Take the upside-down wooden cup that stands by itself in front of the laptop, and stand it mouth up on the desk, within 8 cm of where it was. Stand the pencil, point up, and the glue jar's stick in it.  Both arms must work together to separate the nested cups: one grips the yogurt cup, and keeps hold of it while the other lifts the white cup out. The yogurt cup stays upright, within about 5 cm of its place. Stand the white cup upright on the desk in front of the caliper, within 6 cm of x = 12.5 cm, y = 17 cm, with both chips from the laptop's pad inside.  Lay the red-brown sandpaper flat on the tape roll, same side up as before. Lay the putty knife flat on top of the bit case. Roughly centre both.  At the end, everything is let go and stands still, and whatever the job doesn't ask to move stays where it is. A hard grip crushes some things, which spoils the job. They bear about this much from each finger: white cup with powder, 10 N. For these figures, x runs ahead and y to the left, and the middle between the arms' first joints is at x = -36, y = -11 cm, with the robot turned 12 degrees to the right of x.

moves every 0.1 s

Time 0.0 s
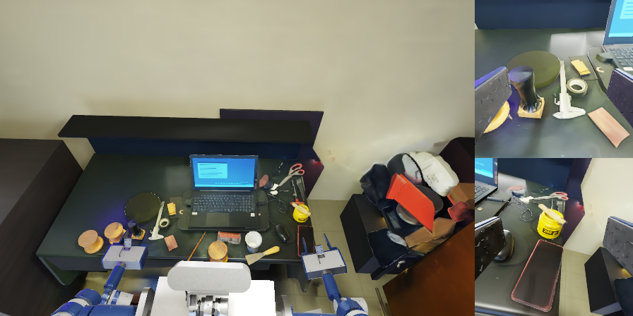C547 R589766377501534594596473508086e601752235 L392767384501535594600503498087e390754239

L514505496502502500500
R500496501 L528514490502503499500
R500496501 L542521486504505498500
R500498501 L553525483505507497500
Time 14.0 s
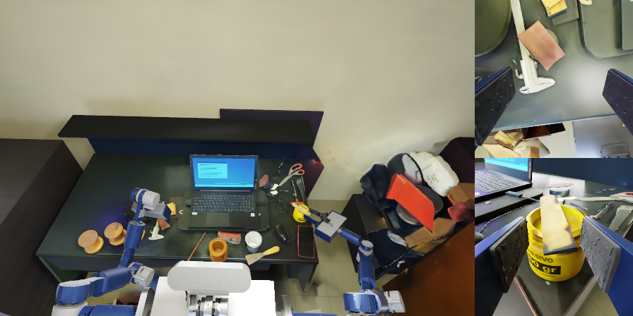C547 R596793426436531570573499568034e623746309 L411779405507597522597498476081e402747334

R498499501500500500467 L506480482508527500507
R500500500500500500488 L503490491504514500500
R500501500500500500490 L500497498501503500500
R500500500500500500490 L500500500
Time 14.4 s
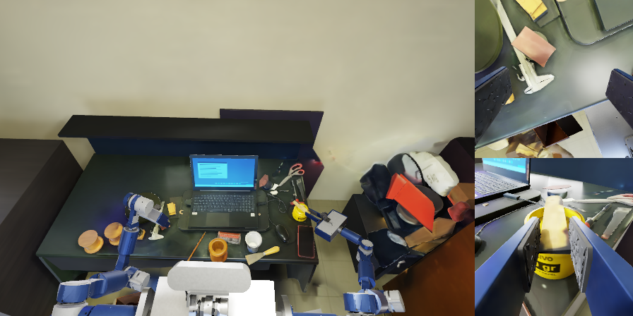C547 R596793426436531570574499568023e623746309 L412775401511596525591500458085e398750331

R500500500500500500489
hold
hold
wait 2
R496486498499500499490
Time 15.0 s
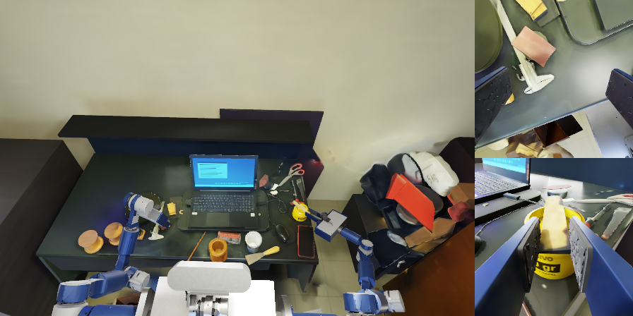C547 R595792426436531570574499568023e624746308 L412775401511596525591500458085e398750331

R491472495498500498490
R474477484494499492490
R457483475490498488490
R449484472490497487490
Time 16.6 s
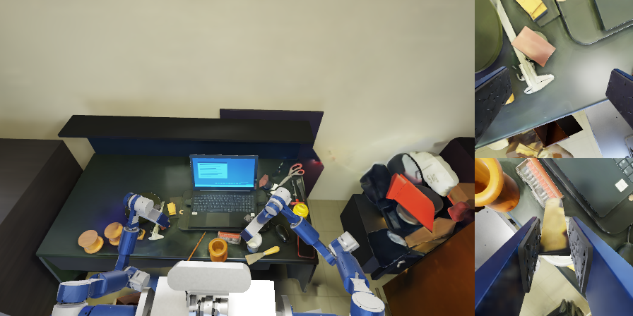C547 R514768384481596519566498575023e587725345 L412775401511596525591500458085e398750331

R447486471489498487490
R446485471489497488490
R448486472489498488490
R463490480492499491490
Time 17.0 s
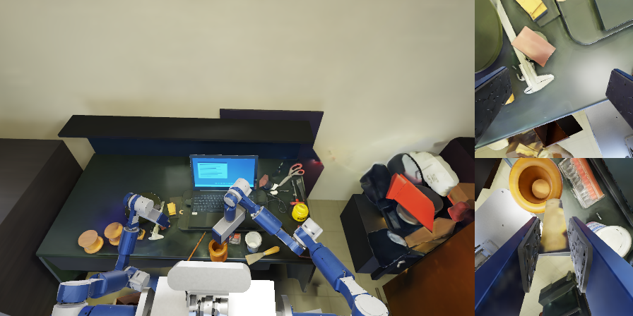C547 R492762373498600502564500577023e557712348 L412775401511596525591500458085e398750331

R472491484495498495490
R488496493497499497490
R496498498
hold
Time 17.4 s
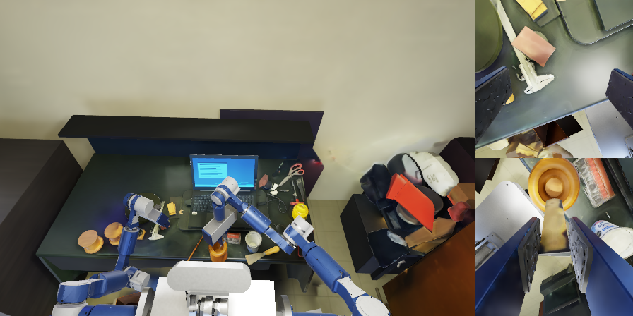C547 R488760370503600498563500578023e548706346 L412775401511596525591500458085e398750331

hold
hold
R497510502
R494520505
R495528505
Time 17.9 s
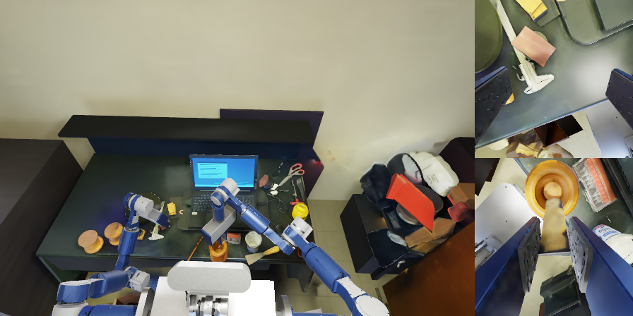C547 R486766372502600498563500578023e548707345 L412775401511596525591500458085e398750331

R497534502
R498535501
R498533501
R499525501
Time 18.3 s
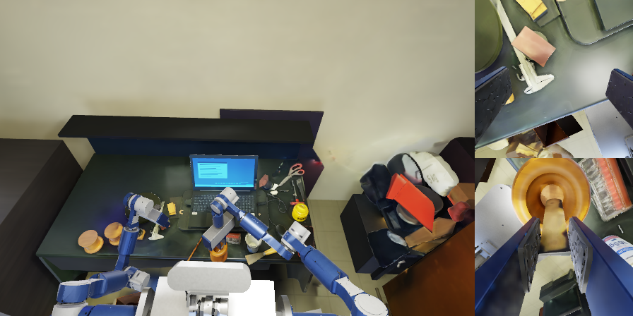C547 R485780373502600498563500577023e547712343 L412775401511596525591500458085e398750331

R499518500
R499510500500500500514
R500502500500500500514
R500500500500500500505
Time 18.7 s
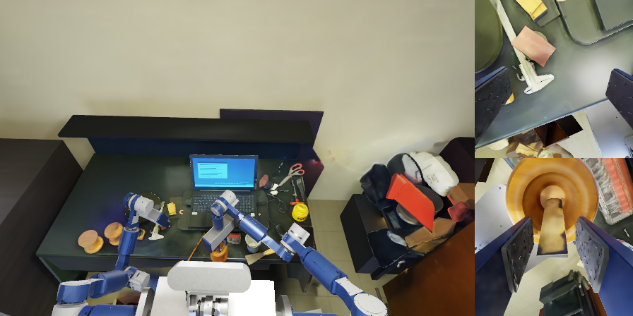C547 R485784373502600498563500577036e547714343 L412775401511596525591500458085e398750331

hold
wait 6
R500485500
R501470501501501500500
R518475518502510501500
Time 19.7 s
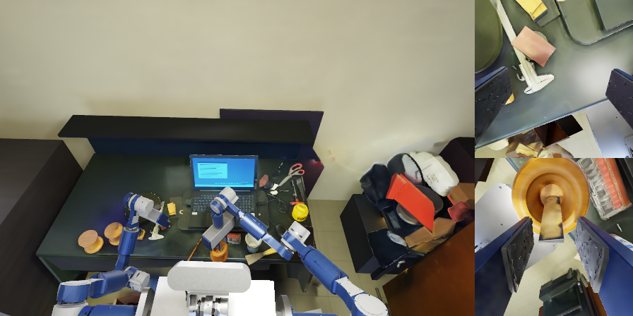C547 R486777374502600499565499576036e549712344 L412775401511596525591500458085e398750331

R535485535503518502500
R544503541504521502495
R545517542504522502495
R543524541504522502500
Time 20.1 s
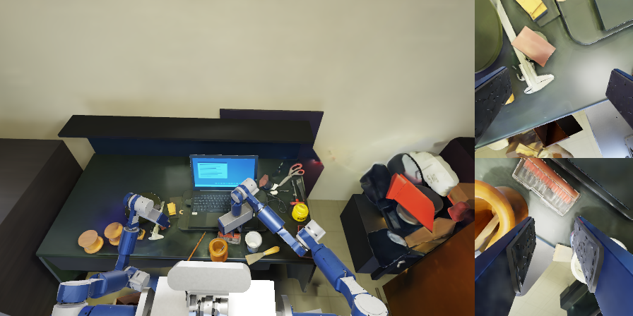C547 R504778390500600505585498552032e562716348 L412775401511596525591500458085e398750331

R544528540504521501500
R543529539504520501500e522517497
R542528539504521502500e518515496
R542528538503521502500
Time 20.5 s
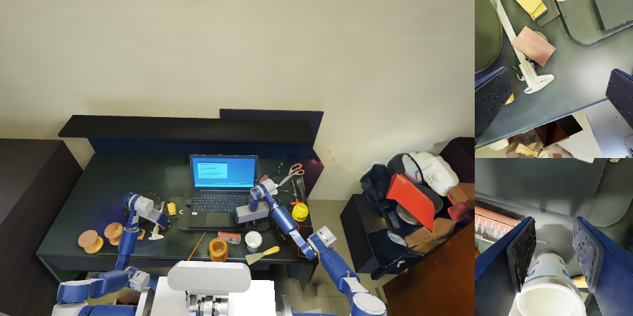C547 R522790407499599511597498523032e572722347 L412775401511596525591500458085e398750331

R540527537503520502500
R530520528503515501490
R520514518502510501490
R510507508501505501500
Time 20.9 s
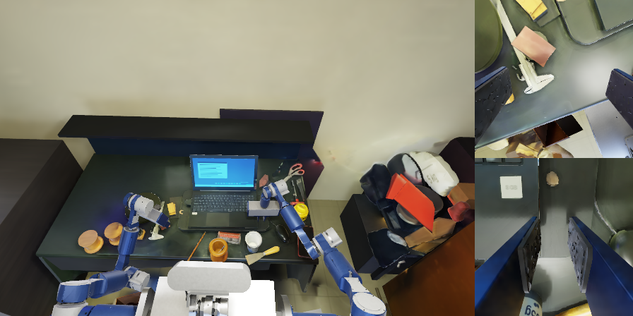C547 R535798418501599515600499502023e575722347 L412775401511596525591500458085e398750331

R502501502
hold
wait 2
R502501513505500500500
R504503525510500500500
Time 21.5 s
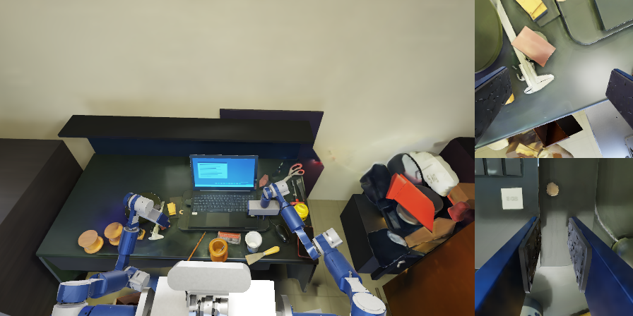C547 R535799422500598520600500502022e576723347 L412775401511596525591500458085e398750331

R506506533513500500500
R507507538514500500500
R504511523508500500500
R501516506
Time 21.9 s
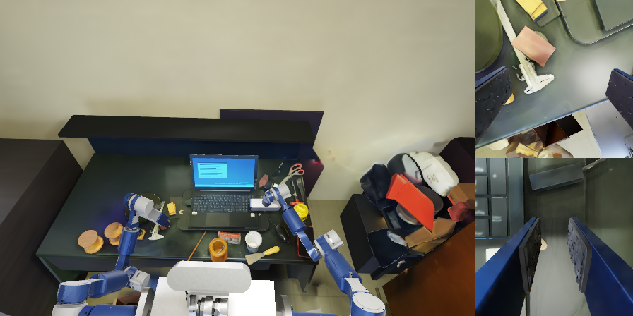C547 R538803434501594535600499501022e577725346 L412775401511596525591500458085e398750331

R500513500
R500508500e499506497
R503505491
R506503481
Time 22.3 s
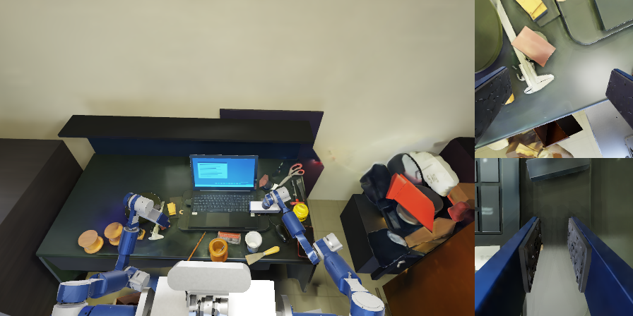C547 R538805431500593536600499501022e578728344 L412775401511596525591500458085e398750331

R508503477
R508502477
R508502477
R509502477
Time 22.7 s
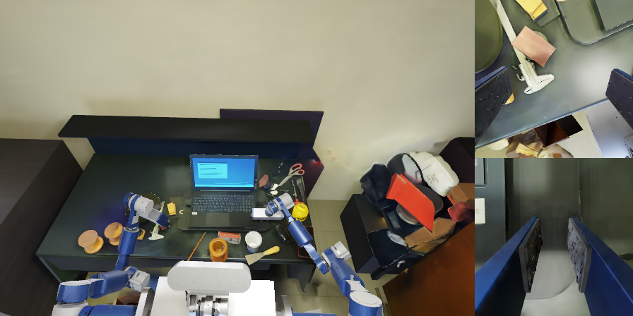C547 R541805422500593536600500501022e586735339 L412775401511596525591500458085e398750331

R506493482498500500500
R502484487496500500500
R494481493488500500505
R488481497480500499505
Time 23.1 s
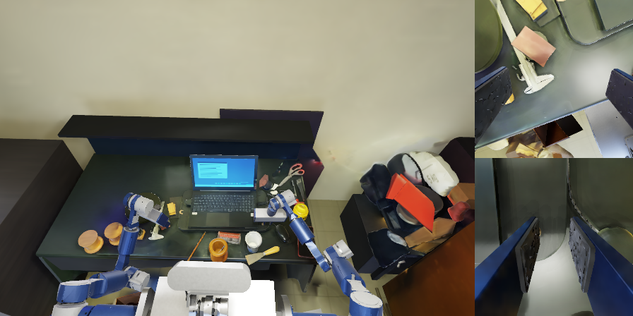C547 R542802416502598521600498501026e586732341 L412775401511596525591500458085e398750331

R492486501488500499500
R495495501
hold
hold
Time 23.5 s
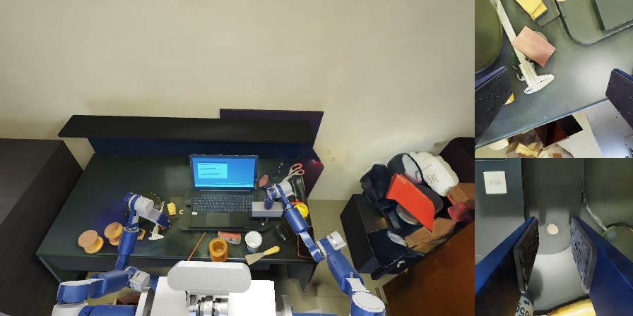C547 R538798417500599515600499502026e580725346 L412775401511596525591500458085e398750331

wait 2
R500508502
R499516504
R499517502
R500516501
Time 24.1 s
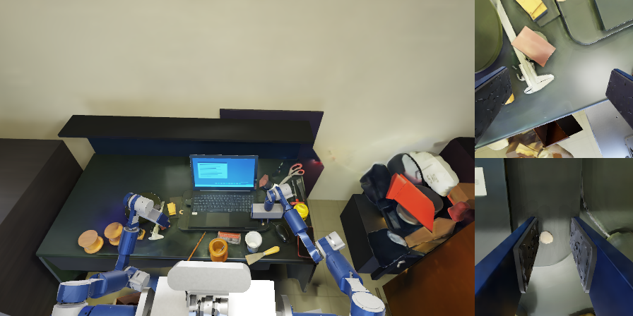C547 R540804418501599515600498501026e578726346 L412775401511596525591500458085e398750331

R500512500
R500507500
R499503500500500501481
R500501500500500501481
